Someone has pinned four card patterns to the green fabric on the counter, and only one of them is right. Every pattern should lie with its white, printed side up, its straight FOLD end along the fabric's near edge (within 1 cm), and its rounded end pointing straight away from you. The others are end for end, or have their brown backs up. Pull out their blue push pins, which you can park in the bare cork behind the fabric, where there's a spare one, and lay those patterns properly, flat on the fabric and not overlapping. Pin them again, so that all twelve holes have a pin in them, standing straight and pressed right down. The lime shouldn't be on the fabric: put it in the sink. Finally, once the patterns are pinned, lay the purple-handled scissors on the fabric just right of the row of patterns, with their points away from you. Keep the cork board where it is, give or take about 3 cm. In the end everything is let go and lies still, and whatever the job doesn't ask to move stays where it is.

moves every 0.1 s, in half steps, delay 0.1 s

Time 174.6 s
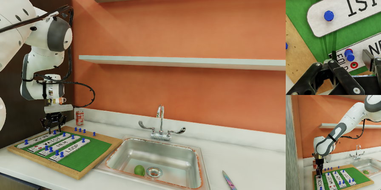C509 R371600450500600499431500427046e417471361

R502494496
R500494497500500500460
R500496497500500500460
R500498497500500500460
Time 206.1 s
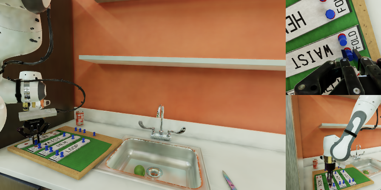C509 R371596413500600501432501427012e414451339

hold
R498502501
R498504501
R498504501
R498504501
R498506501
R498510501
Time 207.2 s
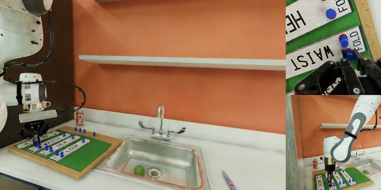C509 R371598413500600502432501427012e414452340

R499512498
R499508498
R499508498
R499508498
R499508498
R499508498
R499508498
R499508498
R499508498
R499508498
R499508498
R499508498
R500502497
R500496497
R500496497498500501533
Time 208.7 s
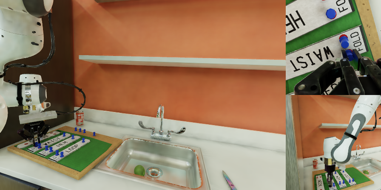C509 R371599413500600502432501427012e414452341

R500496497498500501533
R500496497498500501533
R502494499498500501524
R501492502500500500516
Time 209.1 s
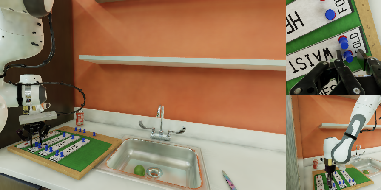C509 R371600413500600501432501427037e414453342

R501490502500500500508
R502490499
R503492498
R502494496
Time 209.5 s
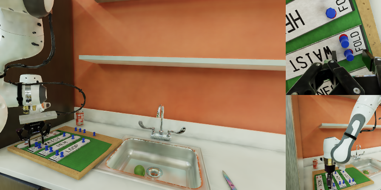C509 R371599413500600502432501427046e414453341

R503494495
R502494496
R502494496
R502494493
R502476493
R502456493
R500446500499486498500
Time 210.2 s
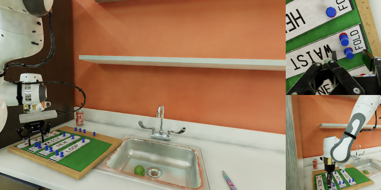C509 R370597414499600501432500427046e414451340

R498442504499474498500
R496460511499460498521
R495478517499452498521
R492494522499448498518
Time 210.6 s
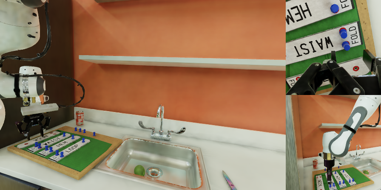C509 R370590414500600501442501418052e415449336

R492504525497446500510
R488508527497446500500
R487512531497444500500
R486514534499444498500
